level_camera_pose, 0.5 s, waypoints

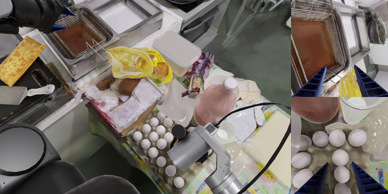R 198 754 180, 30 91 28, 65 2 -76, 55. L -308 483 612, 34 66 67, 70 -65 29, 64. Camera 821, 0 88 48, 100 0 0
R549689295530591528565502424055 L423621403534566567570435529064

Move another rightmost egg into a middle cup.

R555681293528591531521526406055
